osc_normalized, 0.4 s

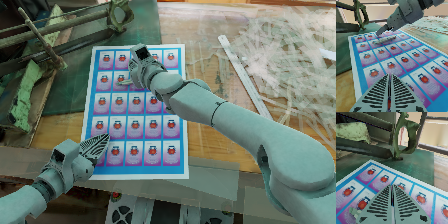R 703 165 21, 62 50 -60, 63 -78 0, 3. L 419 205 21, 74 -31 -60, -38 -92 0, 3. Camera 206 -48 802, 38 8 -92, 12 -99 -4

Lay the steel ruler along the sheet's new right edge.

[-0.066, -0.173, 0.202, -0.046, 0.051, -0.035, 0.70, 0.000, 0.000, 0.000, 0.000, 0.000, 0.000, 0.94]
